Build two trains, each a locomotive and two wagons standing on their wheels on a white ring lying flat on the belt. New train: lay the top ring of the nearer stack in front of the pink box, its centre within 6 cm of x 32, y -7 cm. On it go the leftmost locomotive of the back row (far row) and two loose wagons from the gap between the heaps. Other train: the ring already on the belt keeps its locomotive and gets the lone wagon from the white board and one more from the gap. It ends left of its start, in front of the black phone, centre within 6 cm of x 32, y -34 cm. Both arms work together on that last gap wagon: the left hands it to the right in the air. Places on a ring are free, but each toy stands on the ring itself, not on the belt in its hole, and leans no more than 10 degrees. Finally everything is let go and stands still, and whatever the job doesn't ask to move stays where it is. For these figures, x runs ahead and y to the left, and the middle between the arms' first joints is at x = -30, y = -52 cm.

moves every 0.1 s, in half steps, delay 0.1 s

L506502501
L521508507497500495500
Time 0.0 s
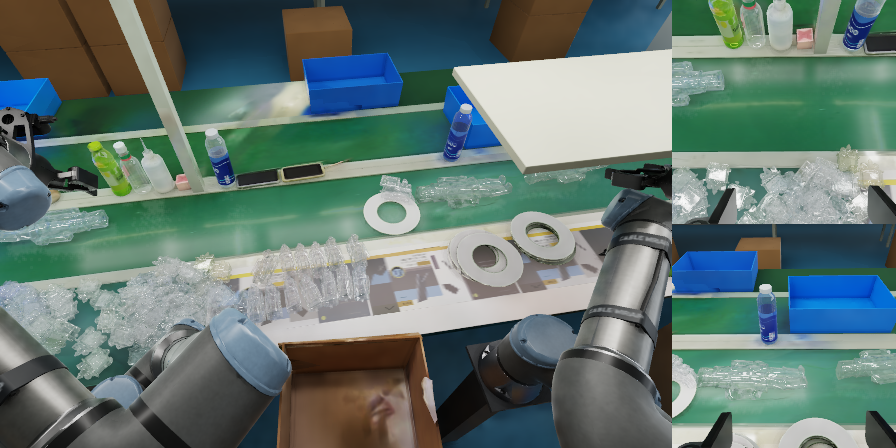C551 R655636399487554583599499516088 L365638381492588546599500516087

L547520513494500489500
L578532520490498484500
L610546524485498478500
L642558523480496475500
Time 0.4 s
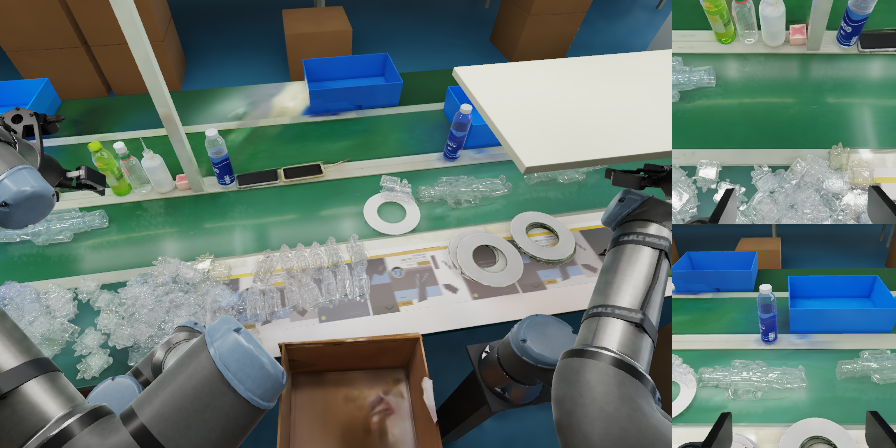C551 R655636399487554583599499516088 L371640383496590544599496517087

L671568519472496474500
L695576509467496475500
L711582495463494478500
L722586478460494482500
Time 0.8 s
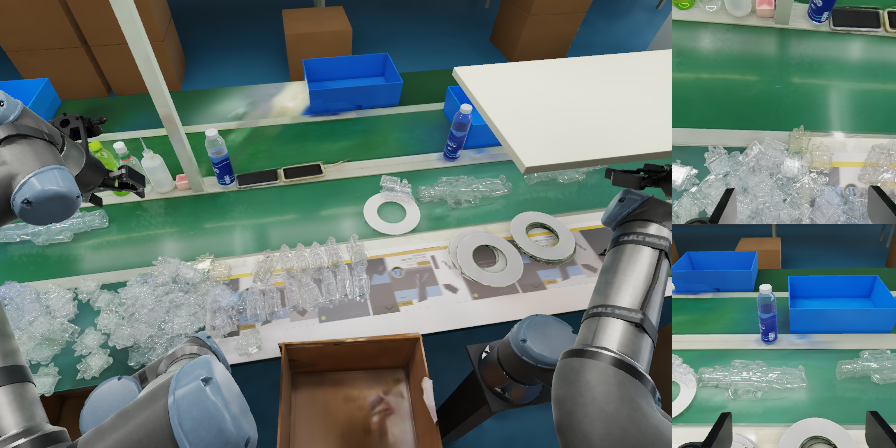C551 R655636399487554583599499516088 L392648385506594533597487519087

L726586461457492488500
L723586442458492494500
L715582427461492502500
L701578415464494509500
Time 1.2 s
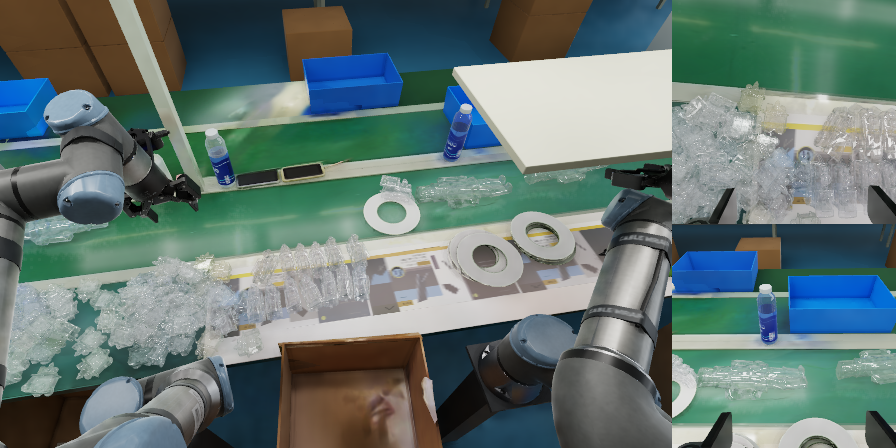C551 R655636399487554583599499516088 L419658380510598517596486525087

L682572408468494511500
L658564406474494514500
L630554412480496515500
L602544424484496514500
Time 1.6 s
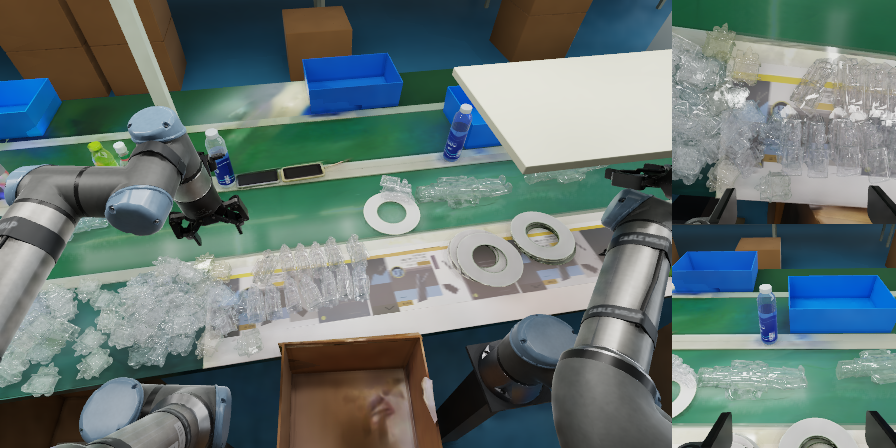C551 R655636399487554583599499516088 L440666370505600504596494528087

L573532442490498511500
L546522462493498507500
L526512478497500506500
L512508488
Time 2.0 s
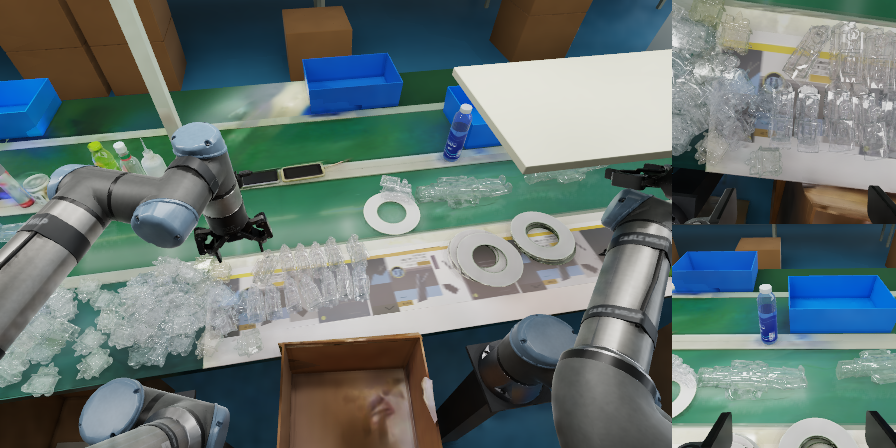C551 R655636399487554583599499516088 L449670363501600500596499529087

L505504493
L503502496
hold
hold
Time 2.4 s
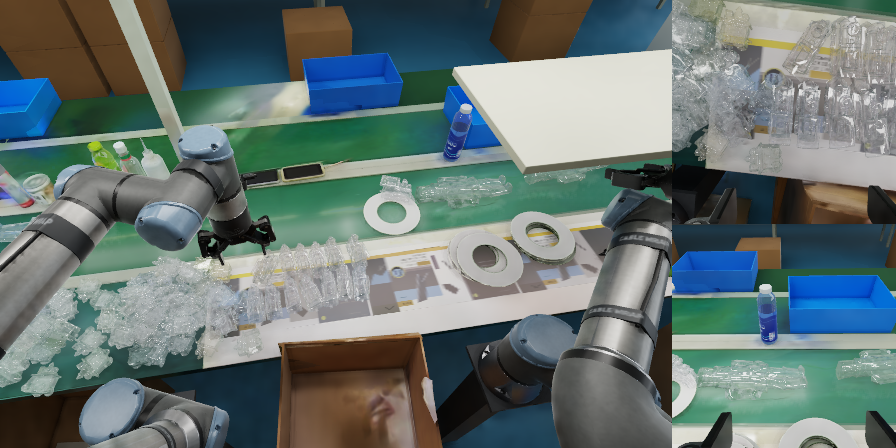C551 R655636399487554583599499516088 L449670363500600500596500529087

L505500505500498500500
L521494519501494496500
L546488543501488494500
L578478570502482488500
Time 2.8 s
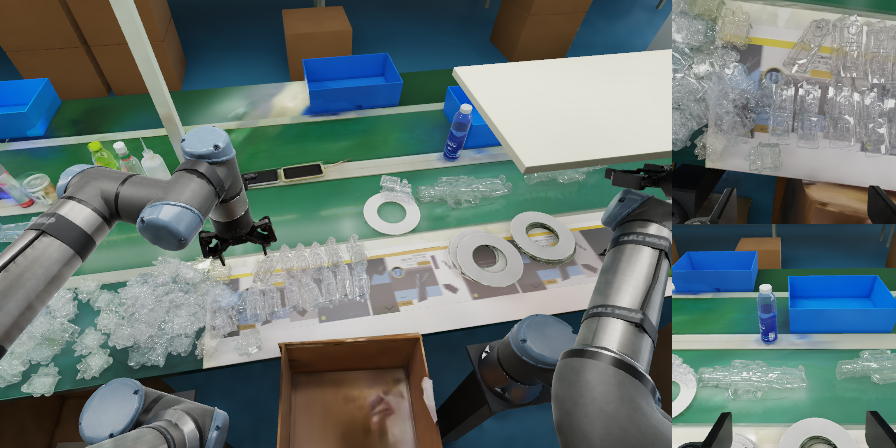C551 R655636399487554583599499516088 L451670364500600500595500530087

L615472598500476484500
L654472622499468480500
L693478640497462477500
L732488652496458473500
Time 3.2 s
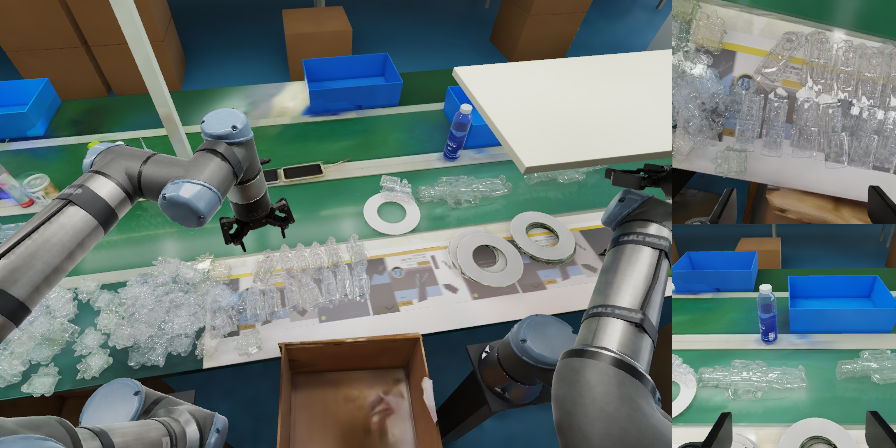C551 R655636399487554583599499516088 L465667375507600500591494540087

L690494619495466479500
L719508620493464477500
L748526616489460476500
L703524591491468480500
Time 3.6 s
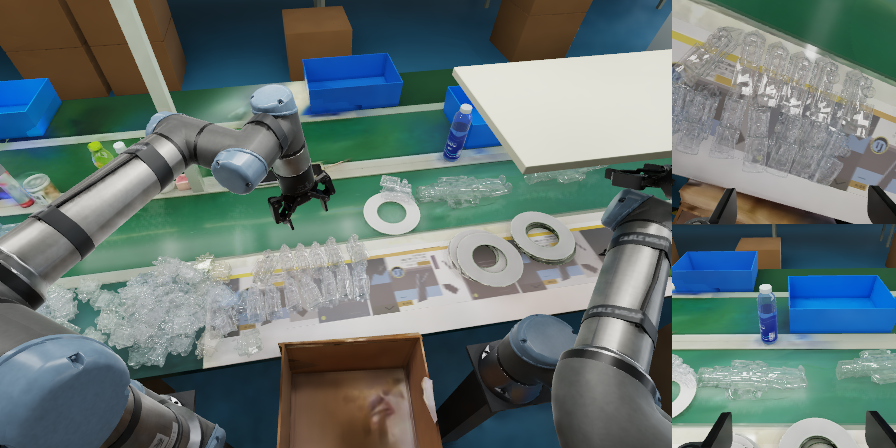C551 R655636399487554583599499516088 L491667391516599499583487555087

L740544588487464478500
L769564579481462477500
L720556559485468482500
L753576550481466479500
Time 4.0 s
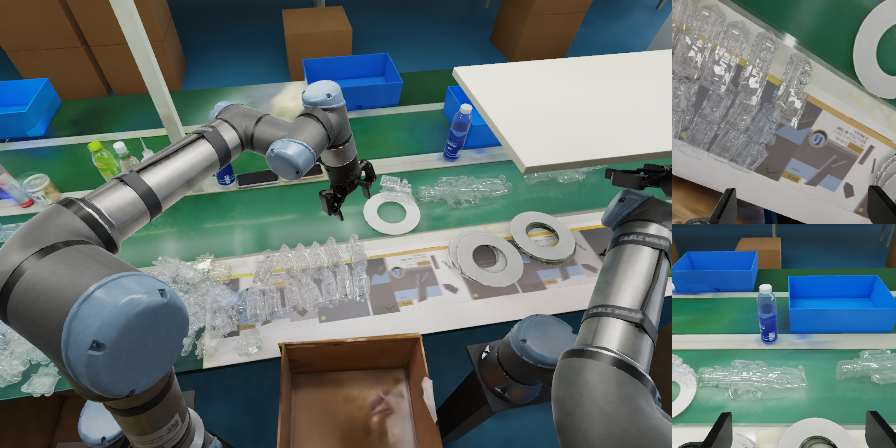C551 R655636399487554583599499516088 L520673401525597497572484567087

L774598533477464478500
L721582521480472483500
L744602506476470482500
L751618487472468484500
